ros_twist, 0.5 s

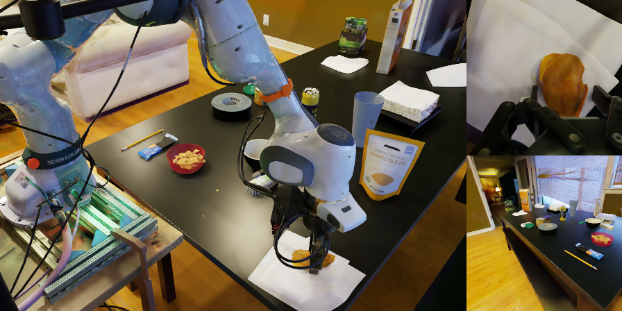R 276 -567 8, 1 0 -100, 89 46 0, 75. Camera -312 -816 716, 63 53 -57, 65 -76 0

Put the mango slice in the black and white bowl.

twist: {linear: {x: 0.000, y: -0.001, z: 0.006}, angular: {x: 0.00, y: 0.01, z: 0.00}}
gripper: {position: 0.019}
